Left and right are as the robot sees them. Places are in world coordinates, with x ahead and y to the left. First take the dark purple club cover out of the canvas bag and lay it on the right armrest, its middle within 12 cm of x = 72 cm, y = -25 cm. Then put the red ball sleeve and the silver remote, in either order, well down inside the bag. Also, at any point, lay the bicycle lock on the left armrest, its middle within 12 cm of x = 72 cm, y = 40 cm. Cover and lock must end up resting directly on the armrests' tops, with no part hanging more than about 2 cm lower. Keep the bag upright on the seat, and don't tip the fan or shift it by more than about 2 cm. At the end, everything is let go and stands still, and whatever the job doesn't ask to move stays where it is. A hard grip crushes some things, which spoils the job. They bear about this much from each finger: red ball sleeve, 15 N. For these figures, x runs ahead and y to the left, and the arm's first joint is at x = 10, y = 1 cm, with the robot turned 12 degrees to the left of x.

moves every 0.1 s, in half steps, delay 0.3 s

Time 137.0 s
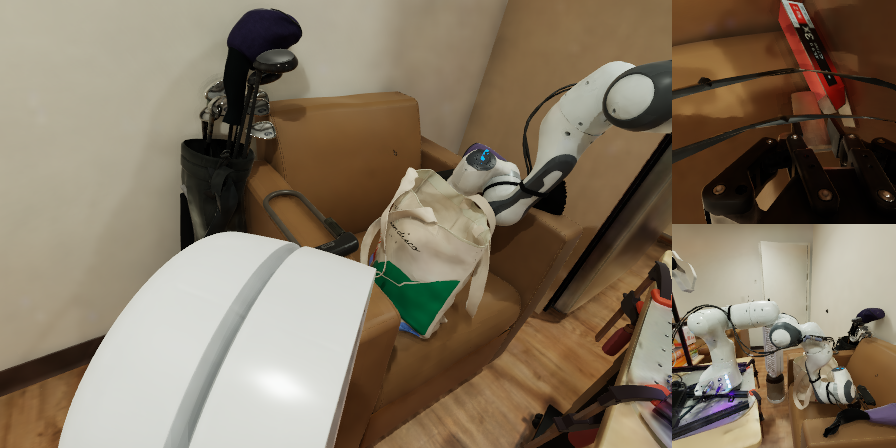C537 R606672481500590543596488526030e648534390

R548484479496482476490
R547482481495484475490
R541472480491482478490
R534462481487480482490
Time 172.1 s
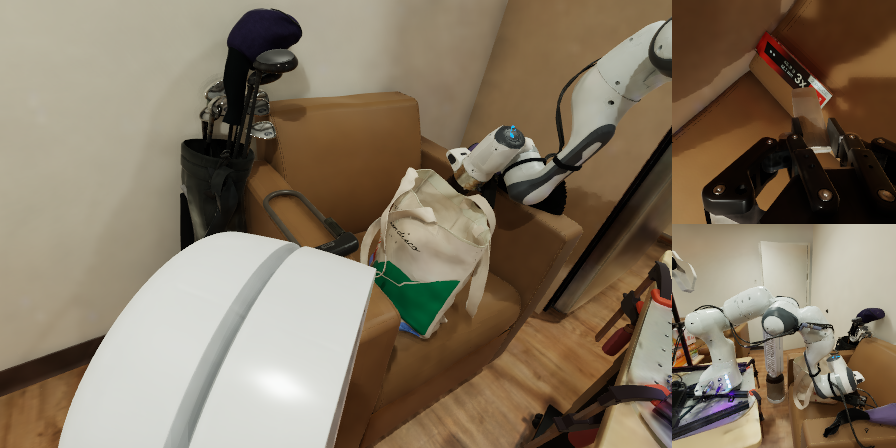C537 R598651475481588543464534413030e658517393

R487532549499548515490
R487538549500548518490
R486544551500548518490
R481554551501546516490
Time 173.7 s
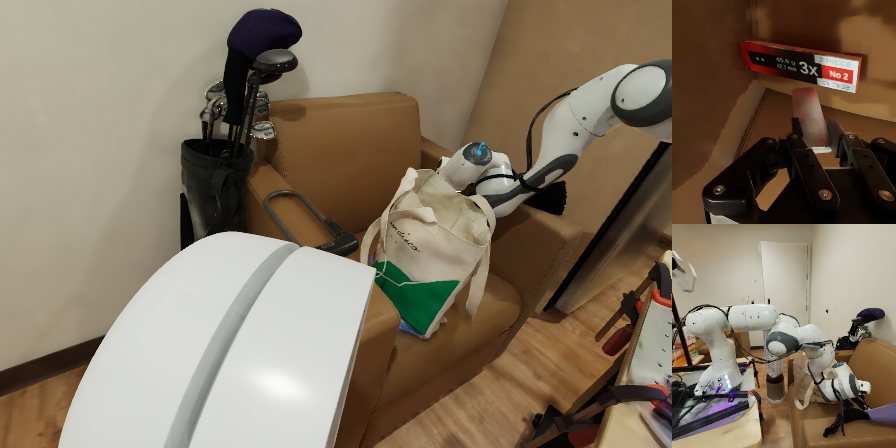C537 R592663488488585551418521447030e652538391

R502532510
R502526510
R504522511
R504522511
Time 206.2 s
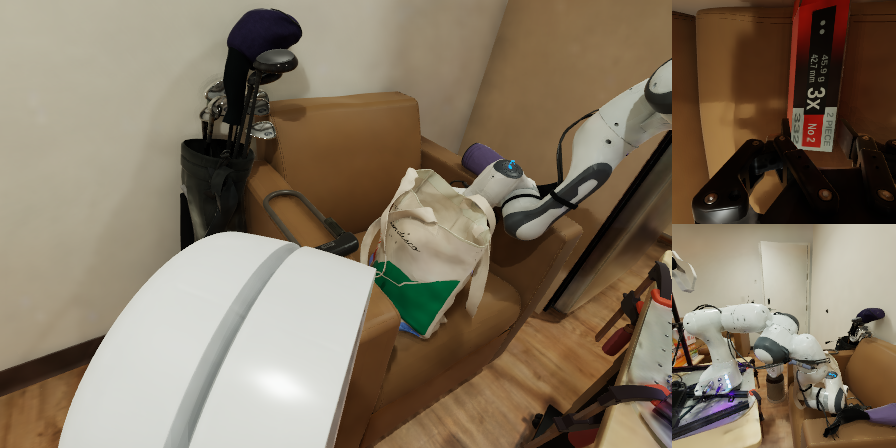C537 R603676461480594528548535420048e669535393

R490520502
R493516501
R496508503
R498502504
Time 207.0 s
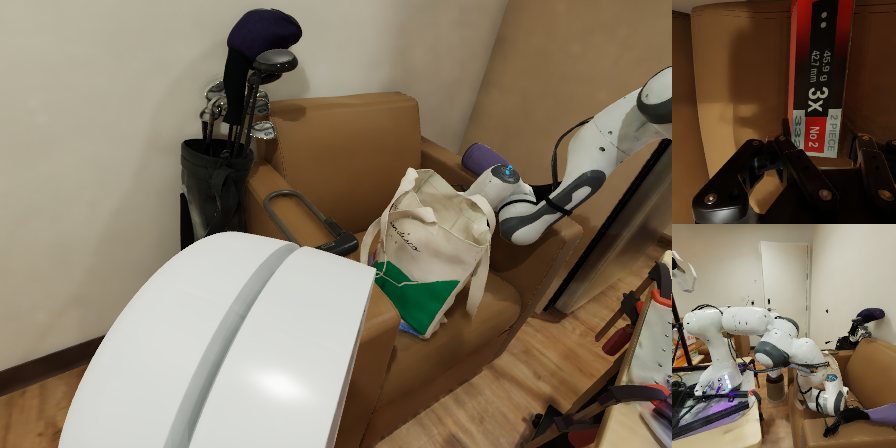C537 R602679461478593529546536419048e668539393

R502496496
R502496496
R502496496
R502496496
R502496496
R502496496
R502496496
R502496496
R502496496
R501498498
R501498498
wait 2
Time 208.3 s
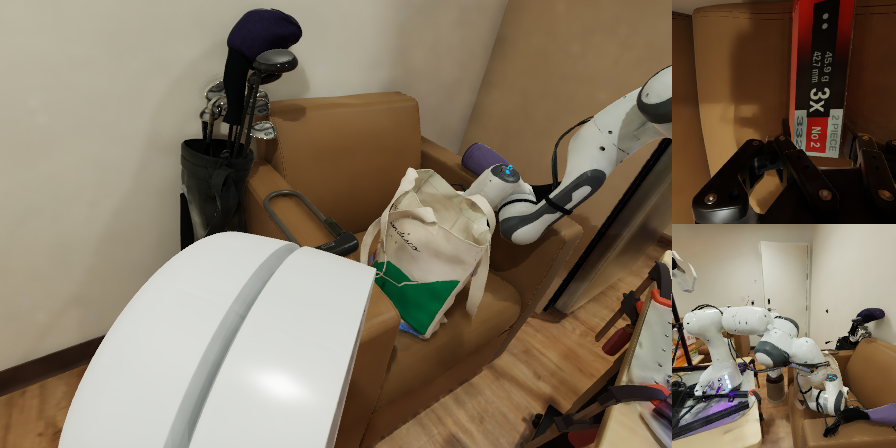C537 R602679462478593529545536419048e668539393

hold
hold
hold
R502502501500500500490
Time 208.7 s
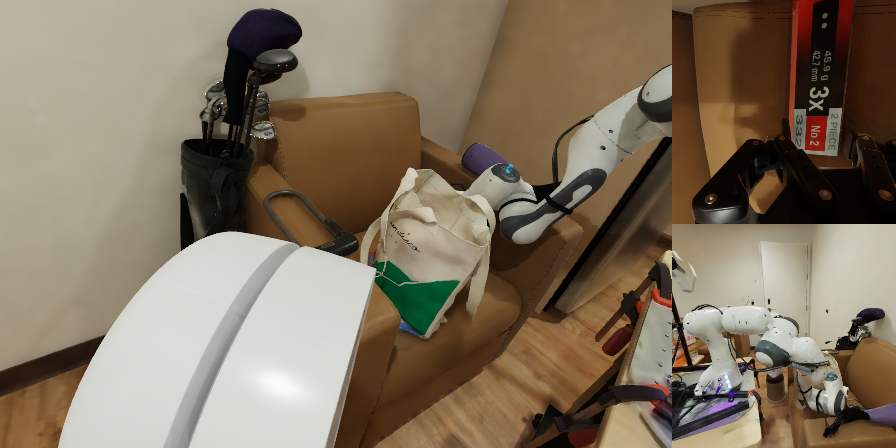C537 R602678461478593529546536419048e668538393

R502502501500500500490
R502502501500500500493
hold
hold
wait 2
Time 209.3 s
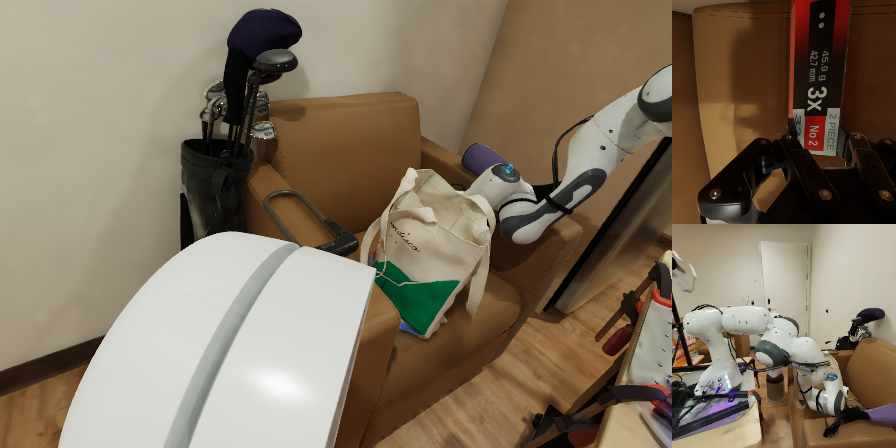C537 R602678461478593529546536419038e668538393

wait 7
R500500500500500500507
R500500500500500500507
R500500500500500500496
R498500499500500500493
hold
hold
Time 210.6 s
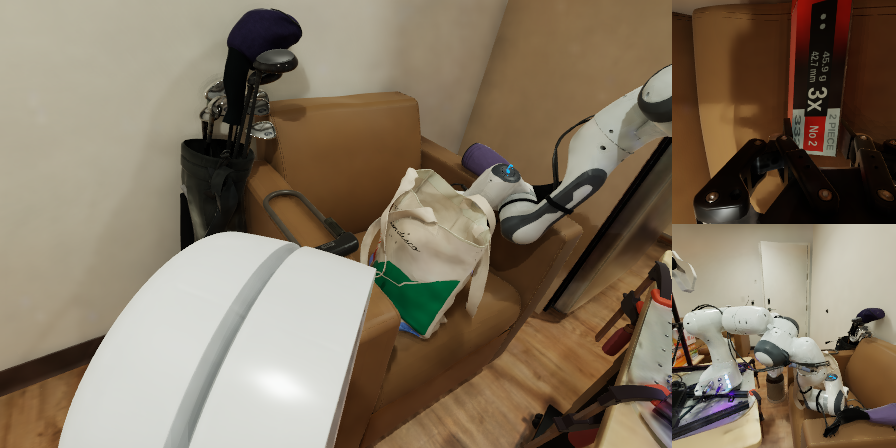C537 R602679462478593529546536419044e668538393

hold
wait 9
R498502499500500500507
R500502500500500500507
R500502500500500500496
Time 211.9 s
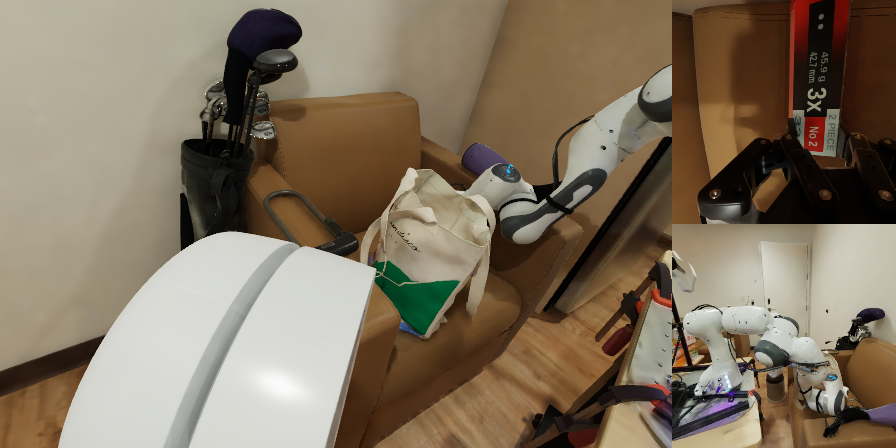C537 R602678462478593529546536419038e668538393

R501500503500502500493
R500500504500502500495
R502500505
R502500505
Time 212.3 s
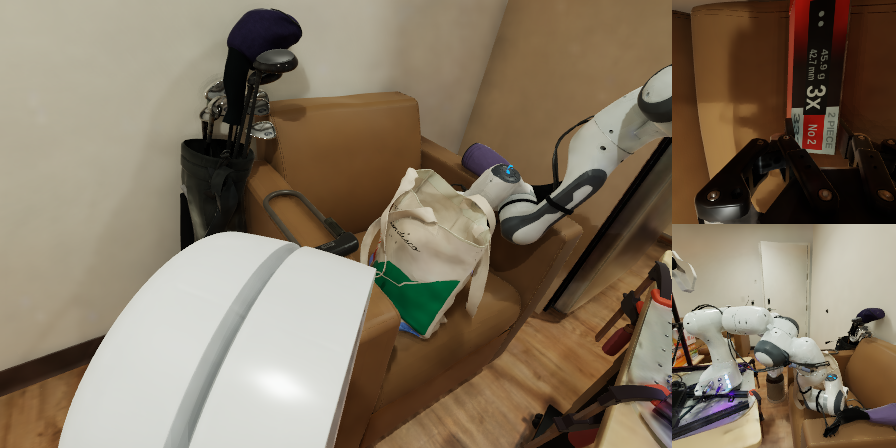C537 R602679461478593529546536419040e668538393

R503500504
R503500504
R503500504
R503500504
R503500504
R503500504
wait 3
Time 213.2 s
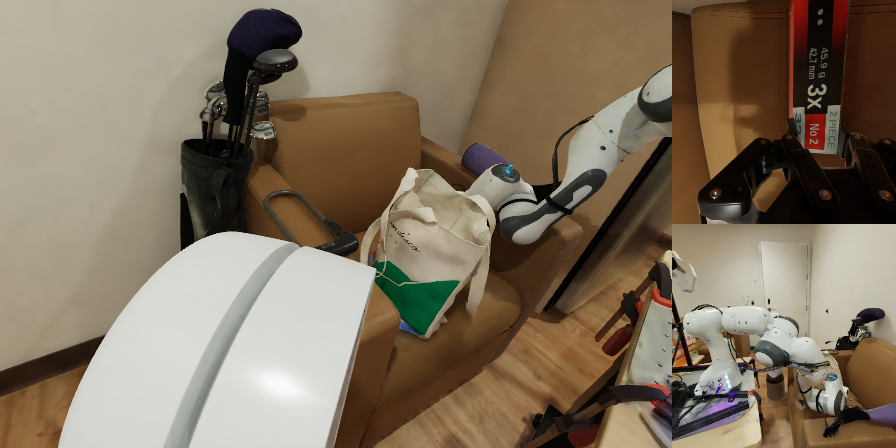C537 R602679461478593529545536418038e668538393

R500482496499498502500
R499464488498498504500
R496442480495498506500
R496422471494496508500
R496408464492496507500
R498402459492496507500
R500422460493496505500
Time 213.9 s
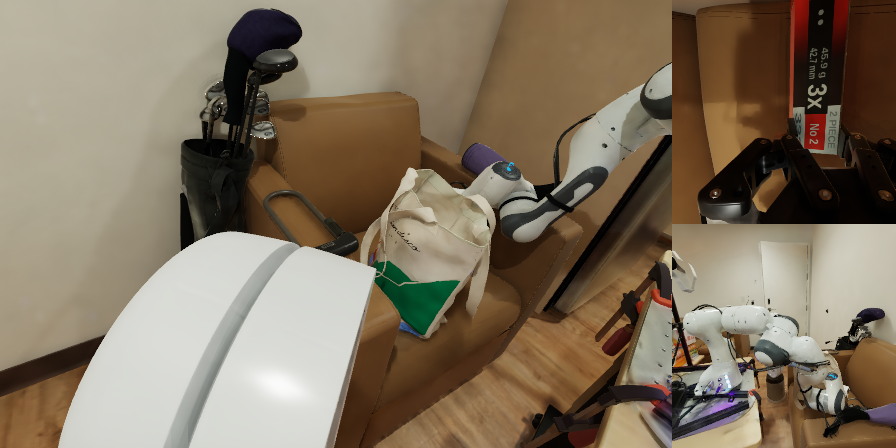C537 R601676462477593529544536418038e669536393

R503448463494496504500
R504470466494496504500
R502482470494496504500
R502486474495496502500
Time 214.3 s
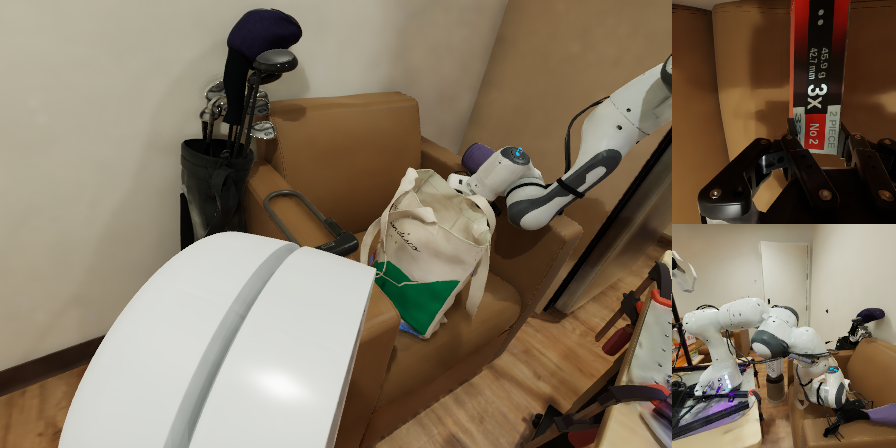C537 R600665461475593528544536418038e672528394

R499486479
R499484484
R500486491
R500490496
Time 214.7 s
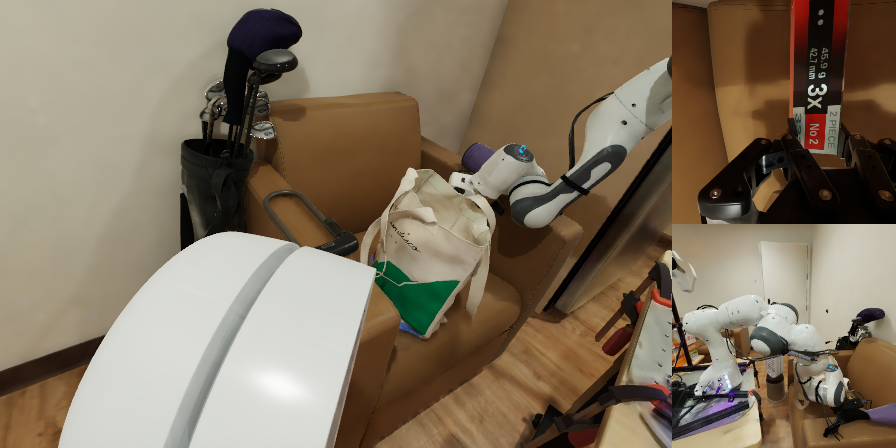C537 R601664459474593526543535417038e673525394

hold
hold
R499504502
R498504504
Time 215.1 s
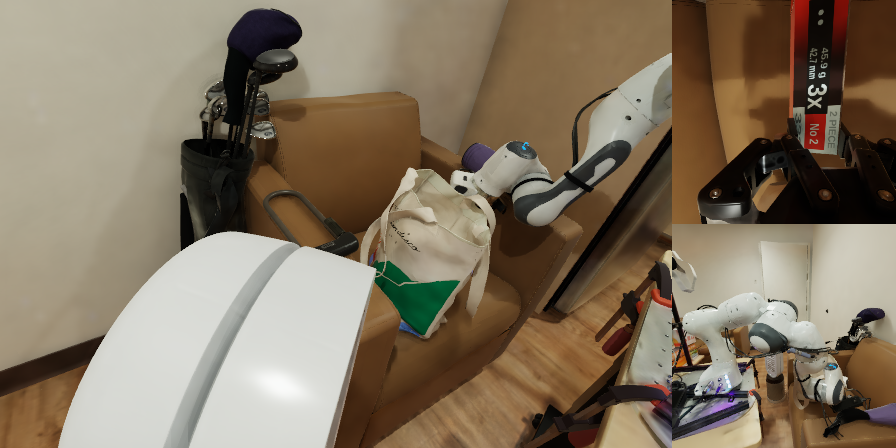C537 R601662457474593524545534418038e674522394

R498504504
R498504504
R498504504
R498504504
R498504504
R498504504
R498504504
R498504504
R498504504
R498504504
R498504504
R498504504
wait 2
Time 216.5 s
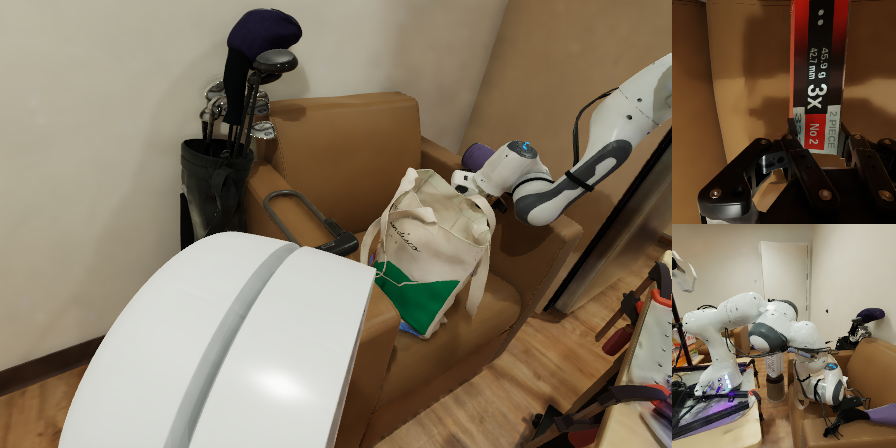C537 R601662456474593524545534418038e674522394

hold
hold
hold
hold
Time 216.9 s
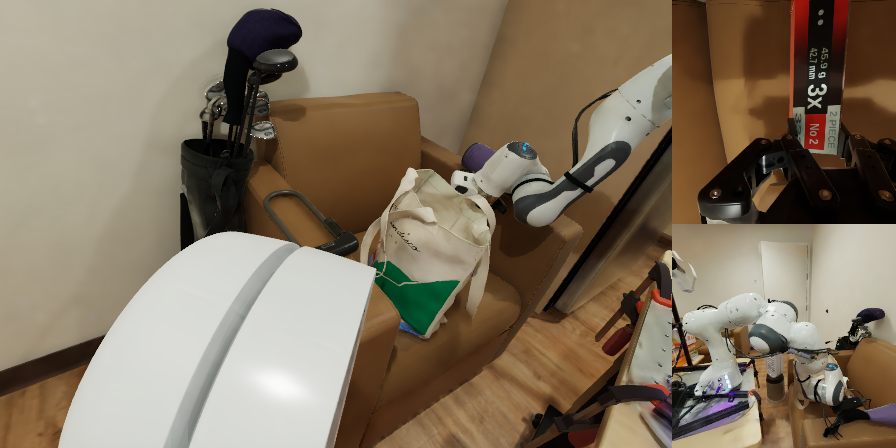C537 R601662457473593524545535418038e674523394

R500470496499498502500
R502442492
R504414488499494502500
R512394481499492502500
R519380471498488499500
R523374462499486497500
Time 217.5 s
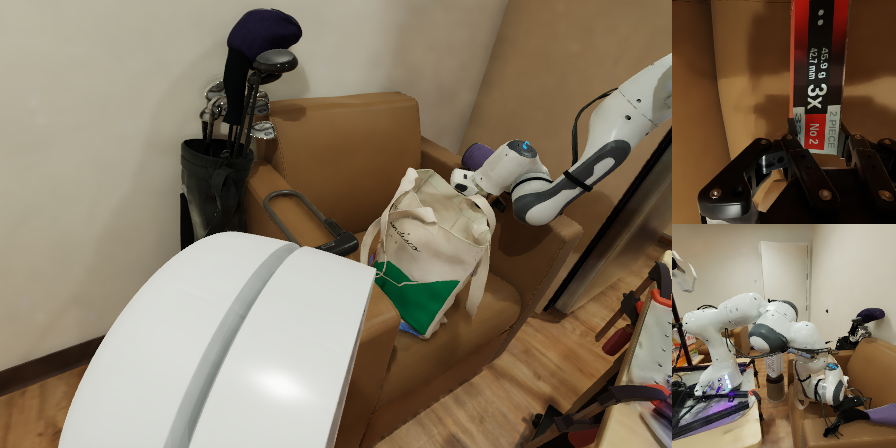C537 R599660458472593525545536418038e675521394

R526366453498482495500
R527362446499480493500
R529360438500478491500
R529362432502476487500
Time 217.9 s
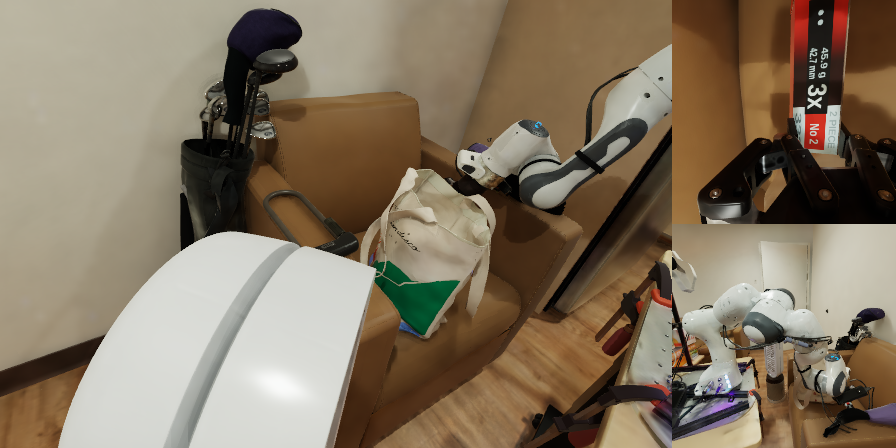C537 R598645459467591525548539422038e679511393

R529370428503474486500
R528376422503474486500
R525386419504474484500
R524394416504474484500
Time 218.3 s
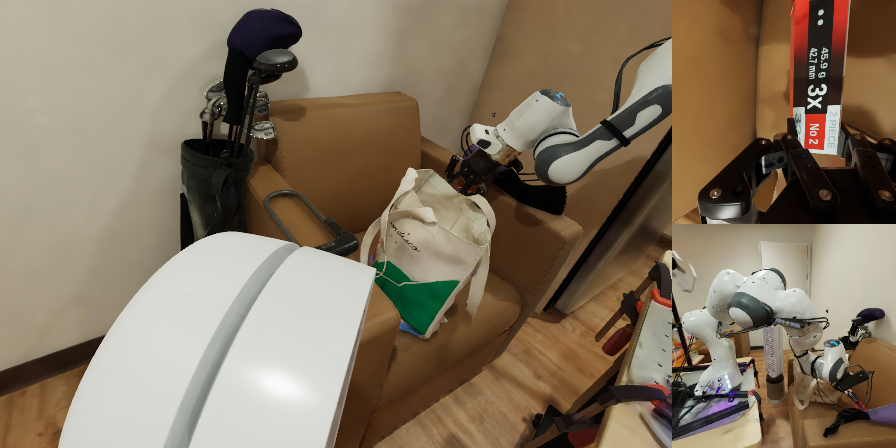C537 R597625456462589524555543428038e686498388

R520402411504474484500
R517408408505474485500
R512418399505474485500
R509426393506474483500
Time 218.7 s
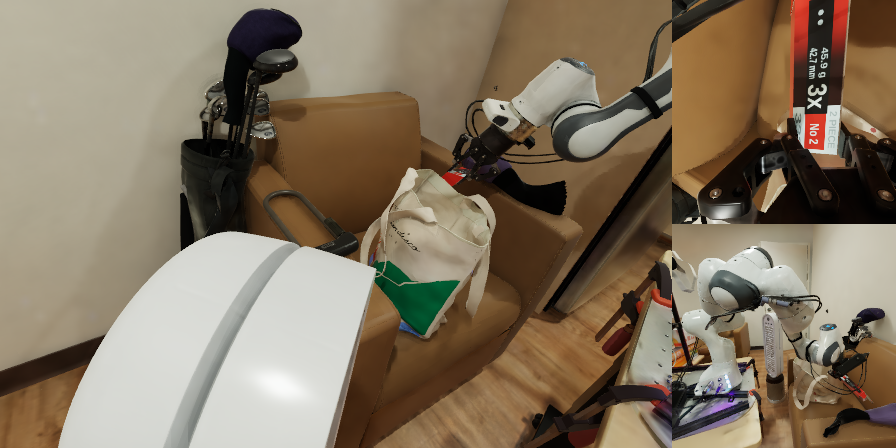C537 R595608449460589523564545438038e692486381

R504440390504476482500
R501452391504480482500
R500460393504480482500
R512476419502486483500
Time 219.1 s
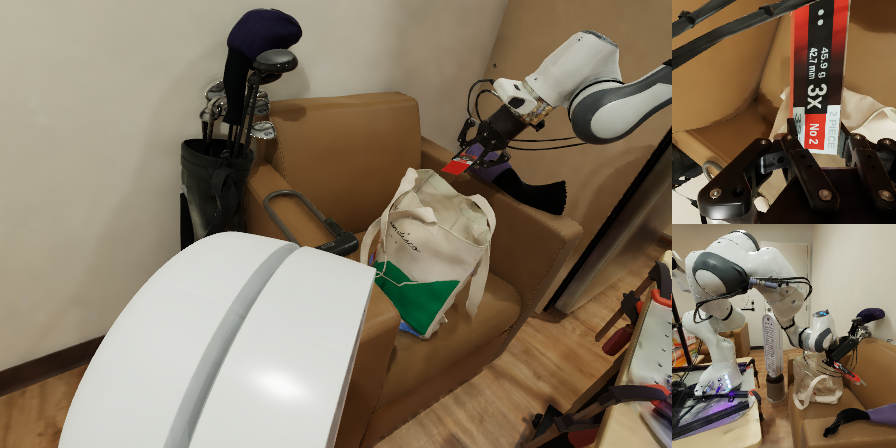C537 R590594438457588520572547448038e695477374

R511486420502488483500
R505494418501488485500
R496496409501488485500
R504500426501490485500
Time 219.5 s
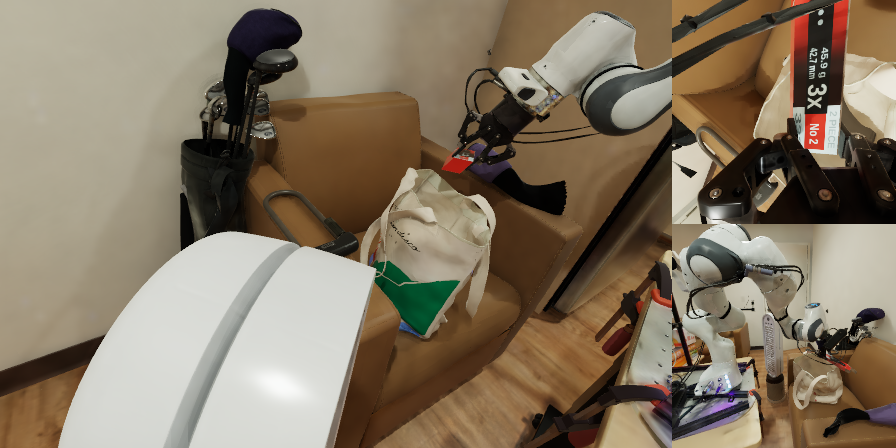C537 R585588427456588518576547456038e695471369

R500510428500494487500
R495520426497496487500
R495522435497498487500
R486536435495498488500
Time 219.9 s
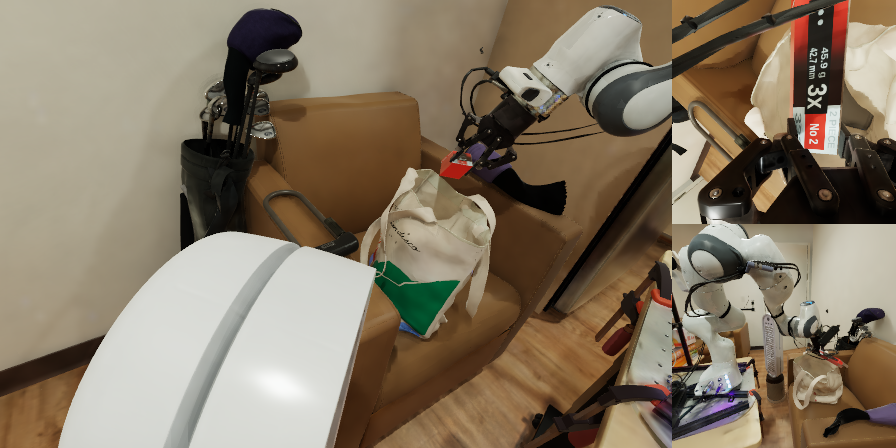C537 R580586415455589514580546462038e693468368

R481550439494500490500
R490546453496502491500
R486556462495504493500
R482564473493506496500
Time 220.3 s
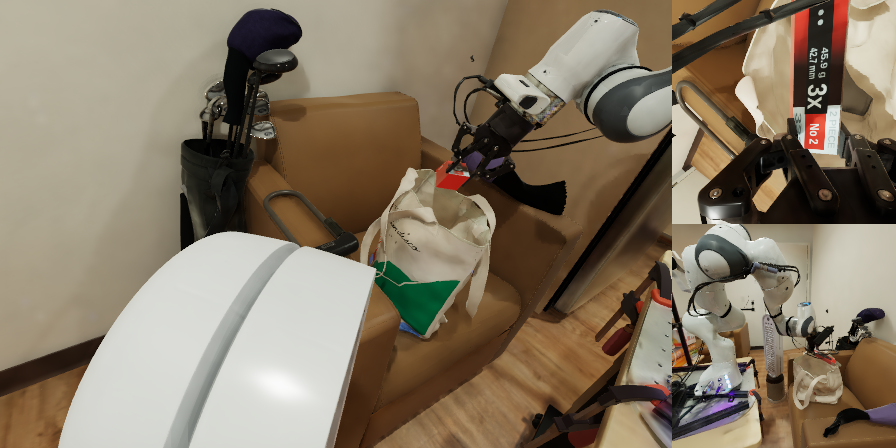C537 R576589406456590508582543464038e690468369

R485554486495506497500
R483556489492506498500
R485554495494506499500
R486554497494506499500
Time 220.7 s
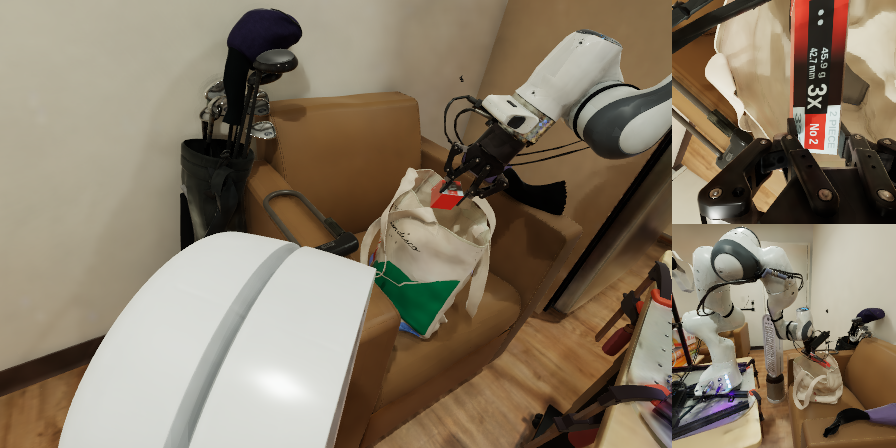C537 R573597399459591504583539462038e683470372

R488544496496506500500
R489536499
R491530500498504499500
R495526502
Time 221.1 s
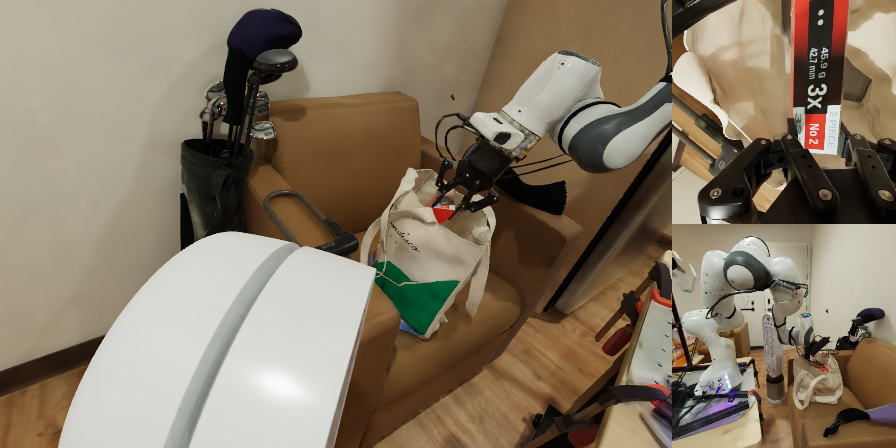C537 R571605398460591501583537459038e679475377

R496524500498504499500
R497522501
R497522501
R497520501
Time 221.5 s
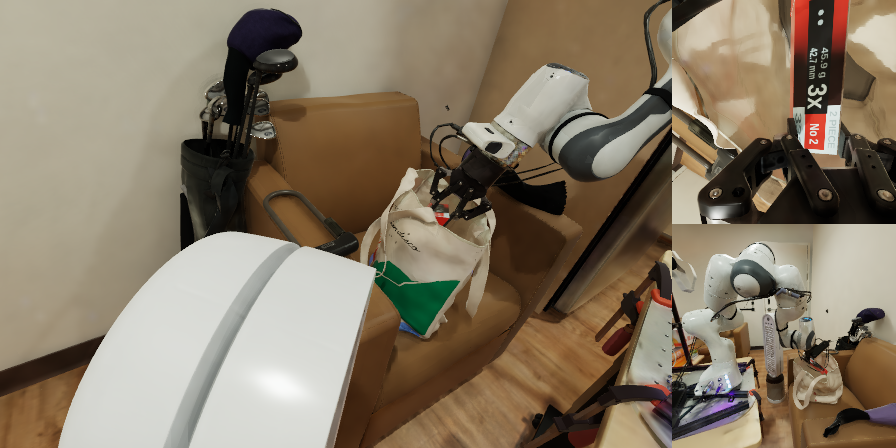C537 R569610398459591499583536457038e677480381

R498516499
R500510500
R500504500
R502502501
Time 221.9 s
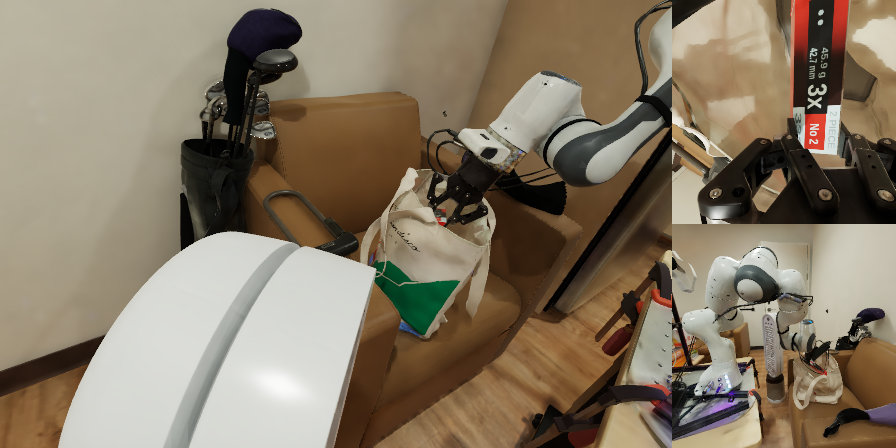C537 R569613398459591498583536456038e676482382

hold
R504500500
R504500500
R504498500
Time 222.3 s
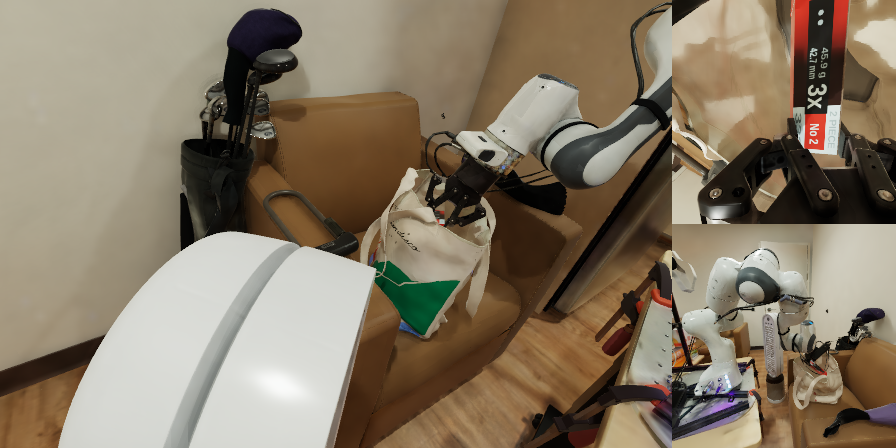C537 R568614398459591498582536456038e676483383

hold
hold
hold
hold
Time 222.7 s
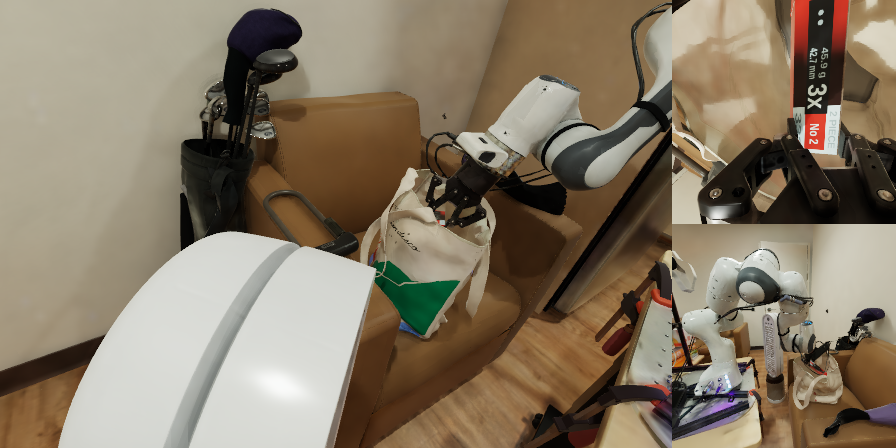C537 R568615398459591499582536456038e676483383

hold
hold
hold
hold
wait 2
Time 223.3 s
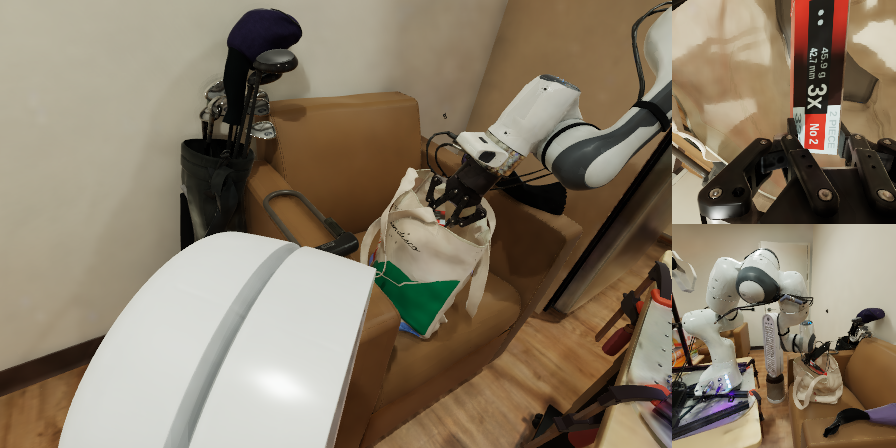C537 R568614398459591500582536456038e676483383

R502500496
R502502496
R502502496
R502500496
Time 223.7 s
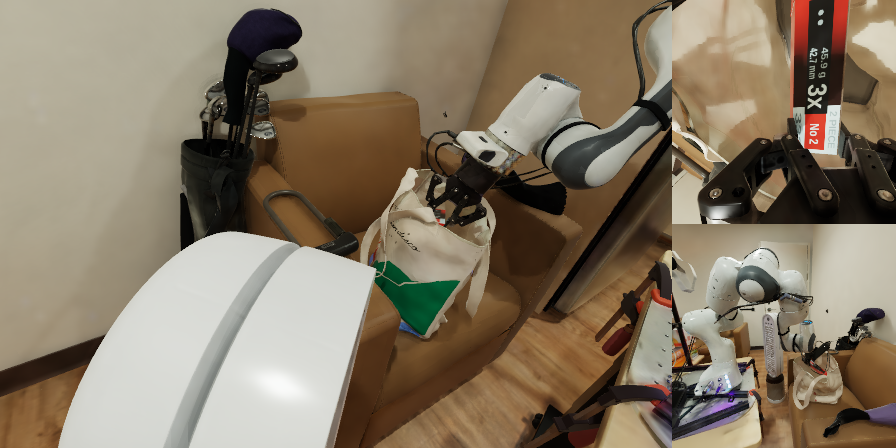C537 R569614398460592500582536456038e675482383

R500500496
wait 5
R496520500497502501500
R493542501496502500500
R487562503
R478572504496500500500
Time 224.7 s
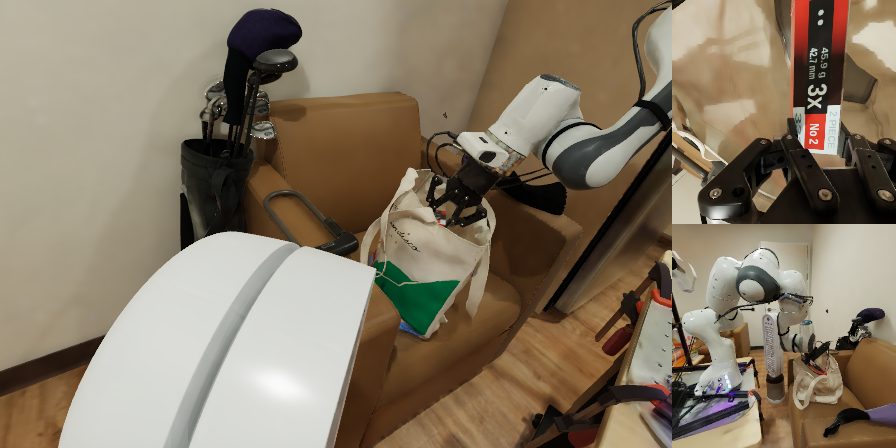C537 R569614398460592500582536456038e675483383

R470580507
R466584505496496503500
R467586504498492504500
R466586501500488504500
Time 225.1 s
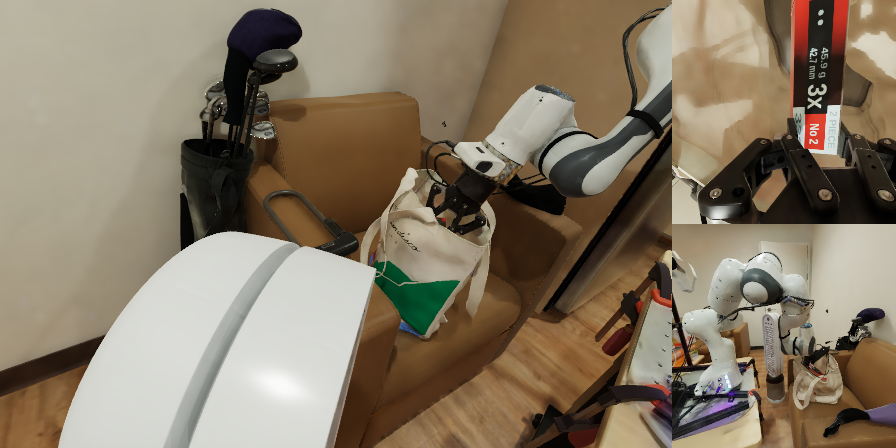C537 R570621397462592499583534455038e672485384

R465588498504480506500
R467588495506474505500
R468582493507464508500
R470576492507456513500
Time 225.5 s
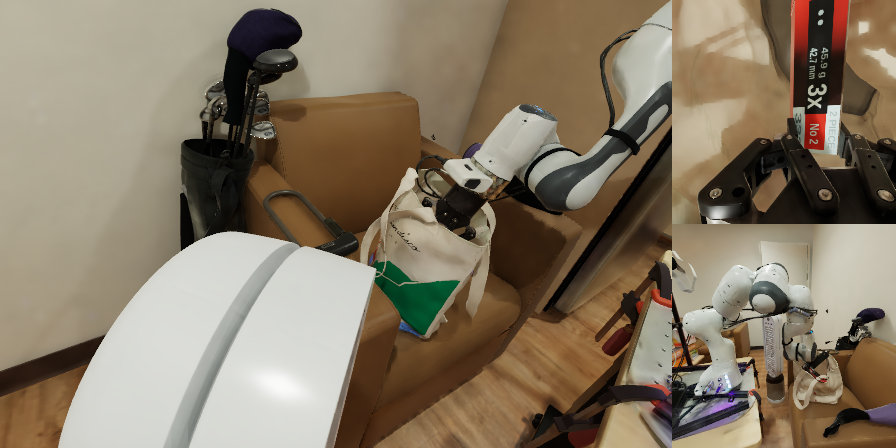C537 R567630397462593498585534459038e668493388

R476574490499452515500
R482576491491456513500
R485564490489468513500
R486558488484478510500
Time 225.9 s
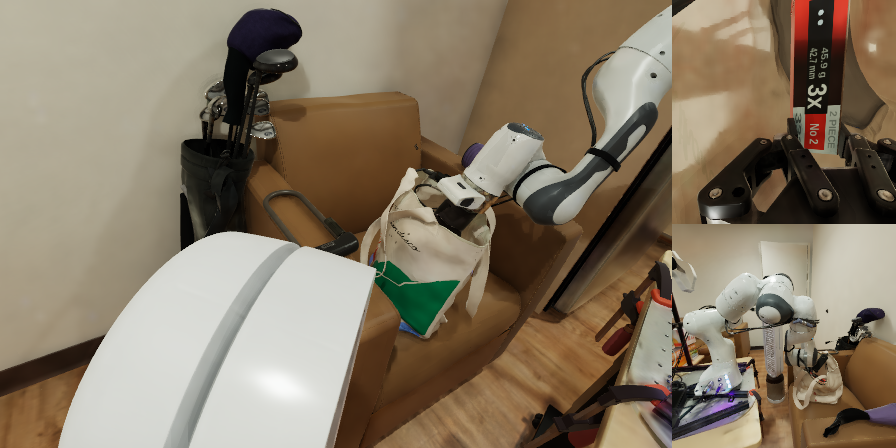C537 R565638396461592496589537475038e665502391

R487552487484486505500
R487548487483490503500
R487542487484492501500
R487538485484494501500
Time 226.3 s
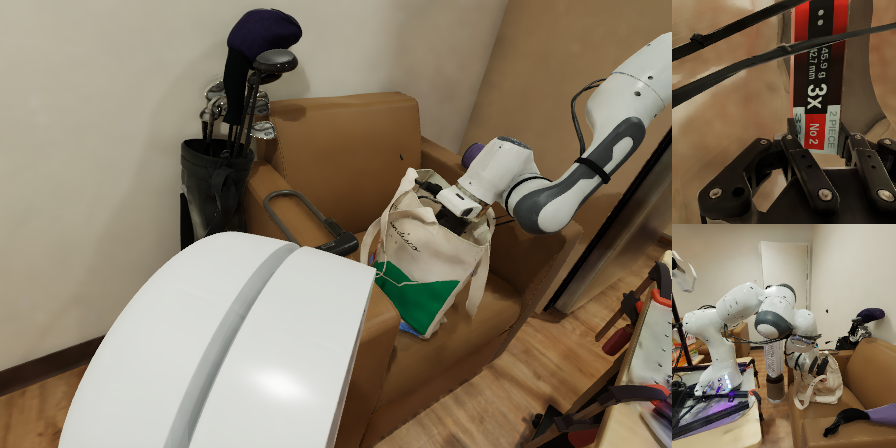C537 R564645395459590487591540487038e669511393

R487536485484494501500
R490536484484496501500
R490536484484496501500
R492532485487496500500
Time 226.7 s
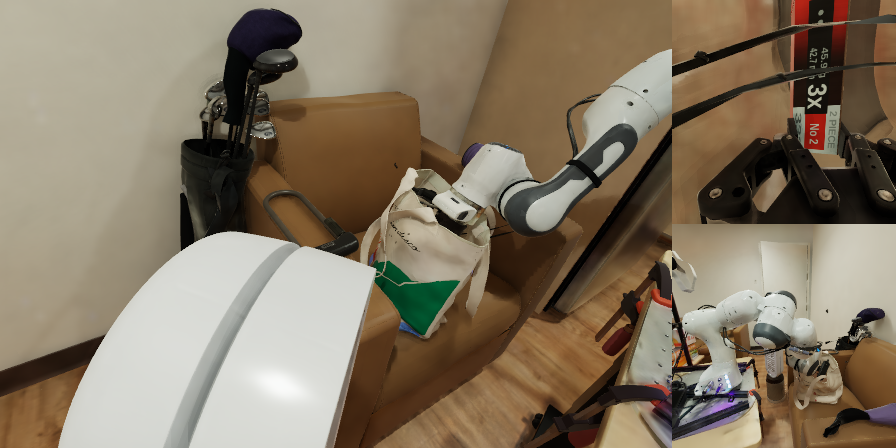C537 R564649395459589482591539487038e672518394

R491526487488496501500
R491520487490496502500
R493516487490496502500
R495514488490496502500
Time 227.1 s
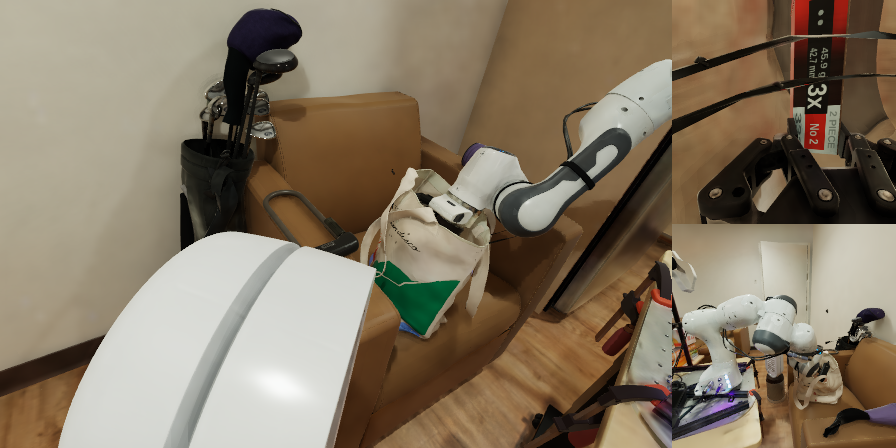C537 R563652394460589479592538485038e673522394

R495514488493496501500e509528500
R495514488495496502500e507524499
R496512489495496502500
R496508491
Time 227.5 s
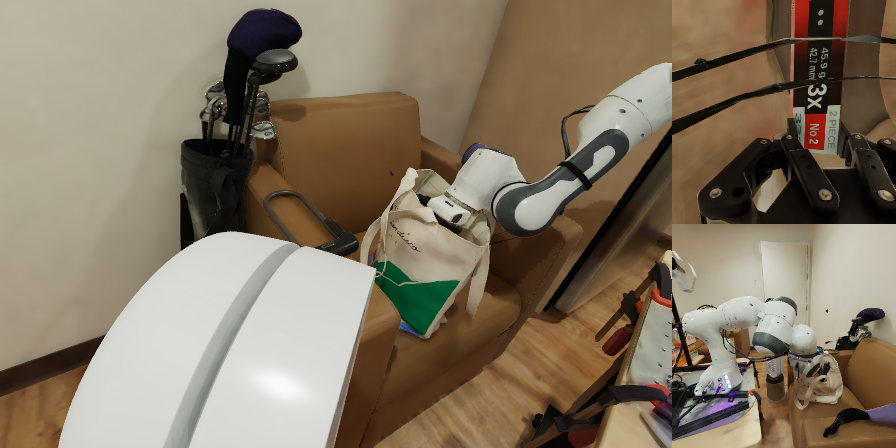C537 R563653394460589477592537484038e674523394

R497502496
hold
hold
hold
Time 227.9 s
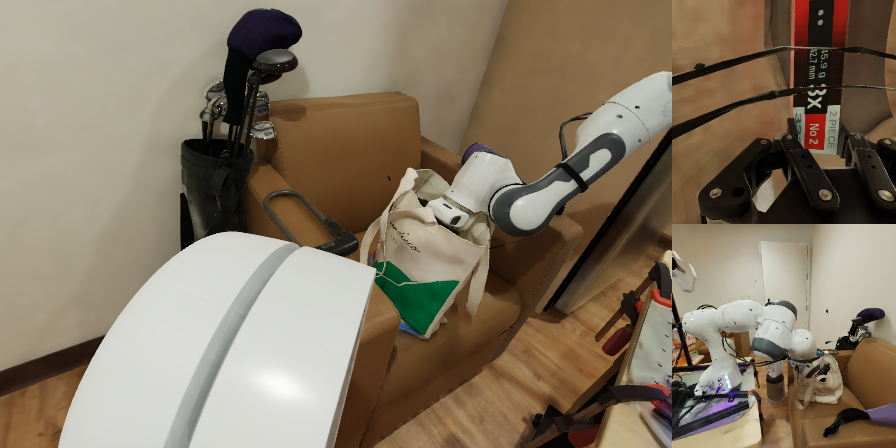C537 R562654393460588474592537485038e675527394

hold
hold
hold
hold
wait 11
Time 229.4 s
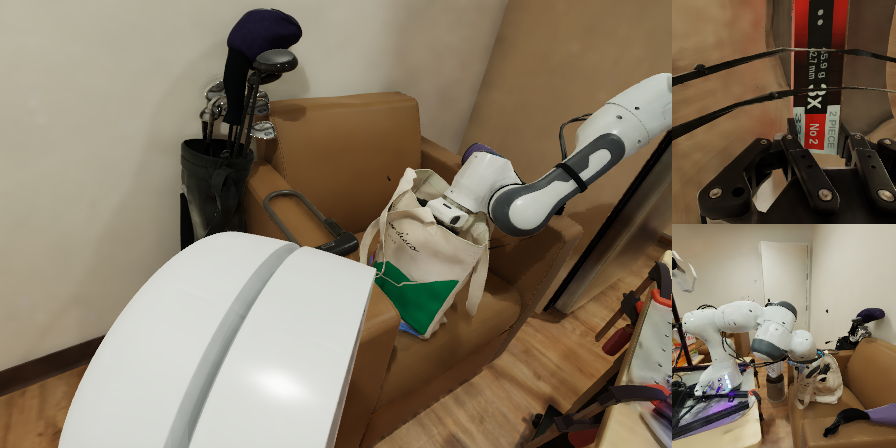C537 R562654393460588474591538485038e675527394

R503504499
R504504502
R504504502
hold
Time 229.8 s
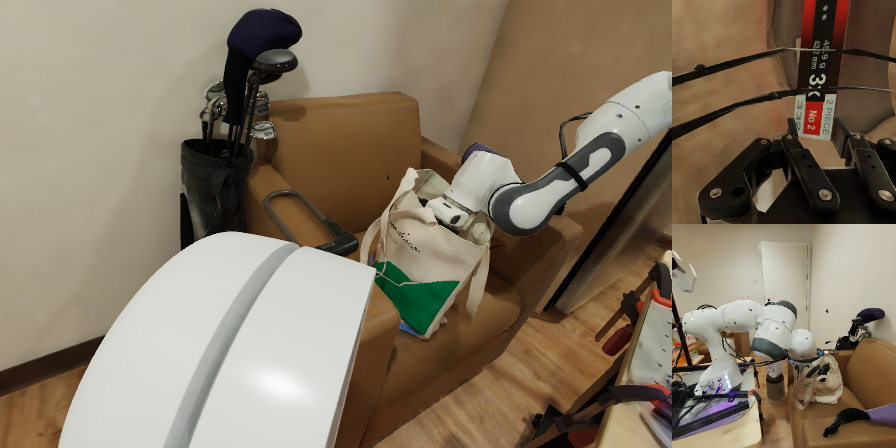C537 R562654392460588474592537485038e675526394

hold
hold
hold
hold
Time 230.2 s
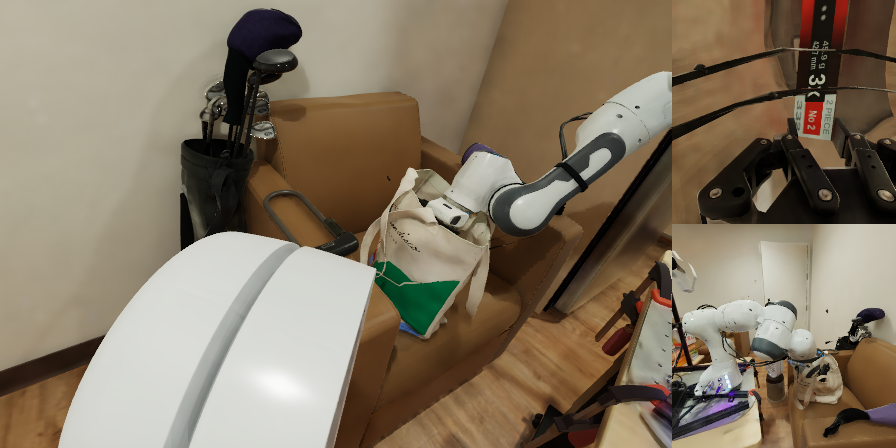C537 R562654392460588474592537485038e675526394

R497500501502500501509
R497500501502500501509
R497500501502500501506
hold
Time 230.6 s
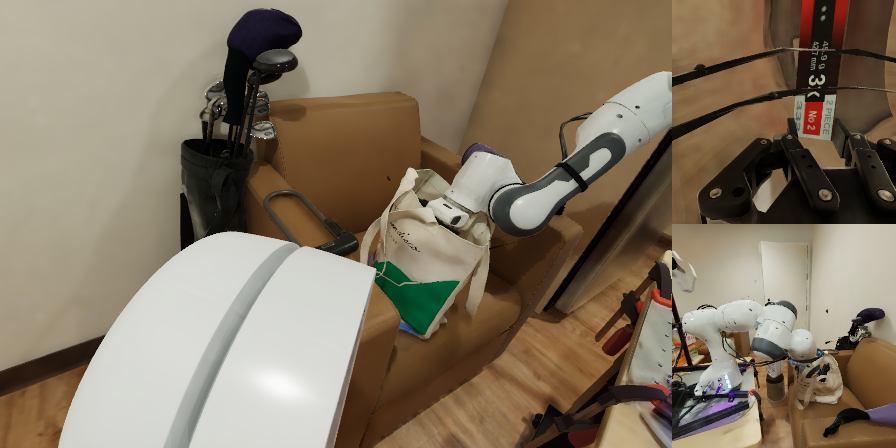C537 R562654392460588474592537485039e675526394

hold
hold
hold
hold
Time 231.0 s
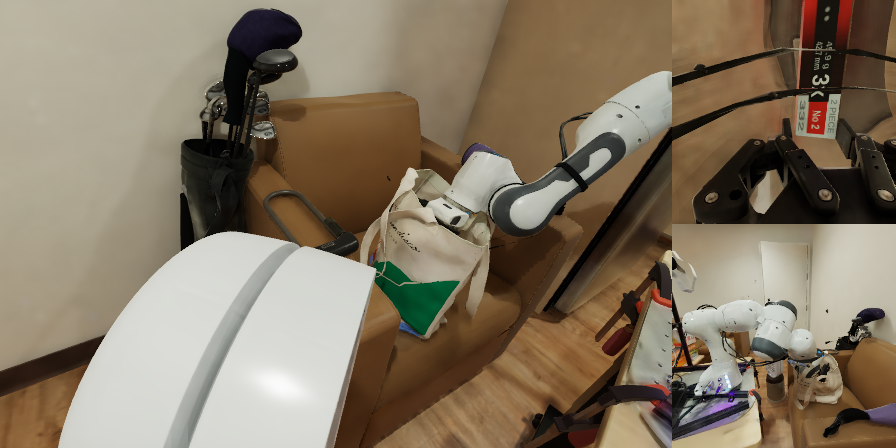C537 R562654392460588474592537486047e675526394

hold
hold
hold
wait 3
R500484504505500503500
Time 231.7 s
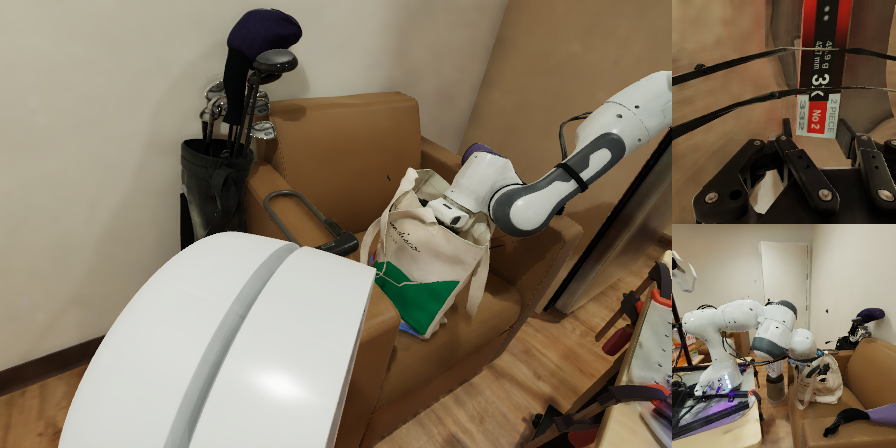C537 R562654393460588474592537486047e674526394

R503470508513500504500
R504454511518504504500
R509444509521508502500
R513440509519520494500
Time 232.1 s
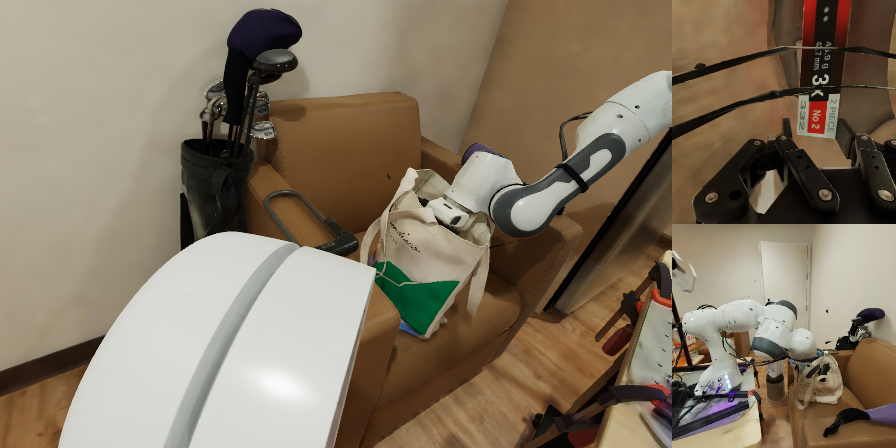C537 R562654393459588476591539486047e674525394

R515440510515530487500
R517440511506538483500
R518438513500544482500
R521434515494540486500
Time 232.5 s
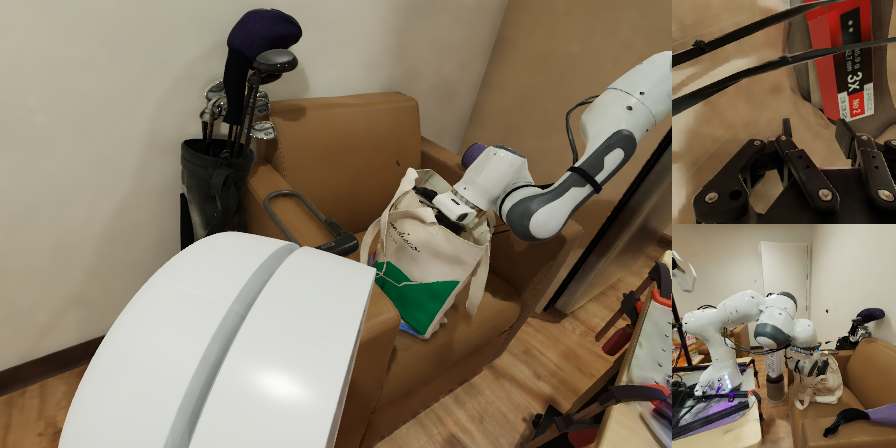C537 R561647395455588487589543484047e670516393

R529434514491536491500
R536434509490528493500
R537434503490522497500
R534432495492516498500
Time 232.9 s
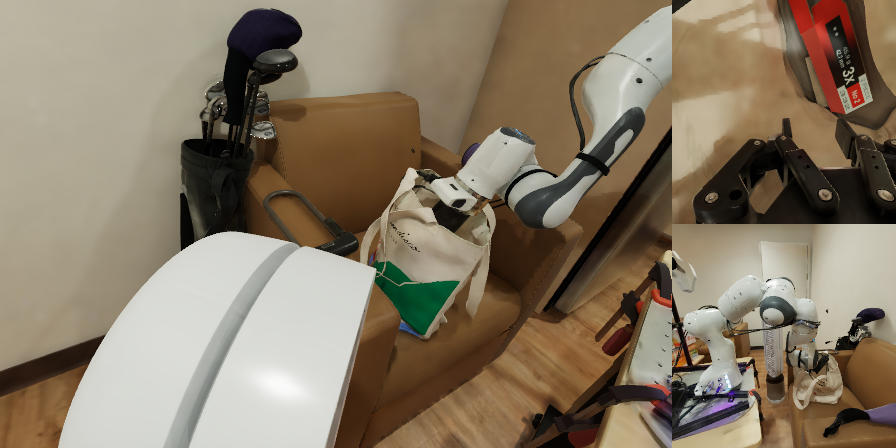C537 R561638397459591496586537466047e661501390

R533430492495512497500
R531430491496508498500
R530428490497504496500
R531426491500502496500
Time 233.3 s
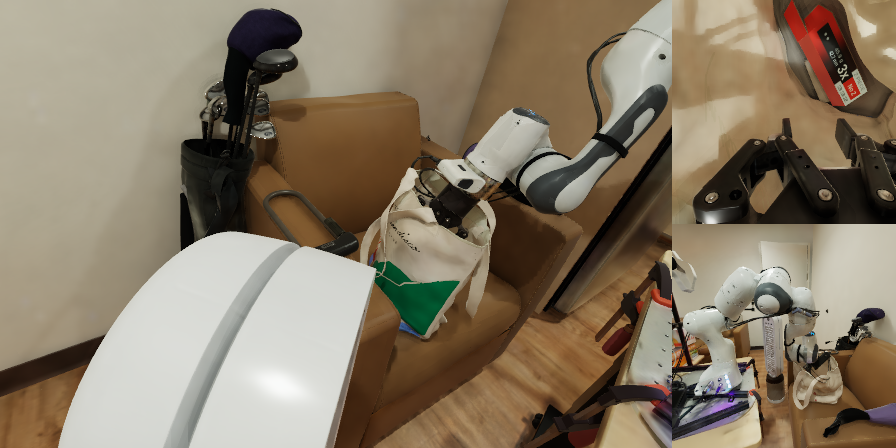C537 R564629399459591498582536457047e664493387

R535426493503498495500
R540424496505496494500
R544422497508494493500
R547416501511492492500
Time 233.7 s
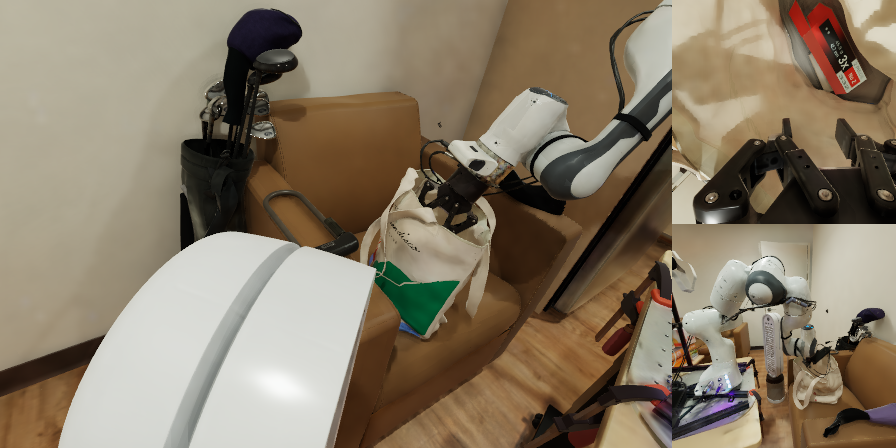C537 R565618399457590499580538454047e669485384

R548410502513492491500
R551398505516490490500
R555388507519490489500
R557378511519490489500
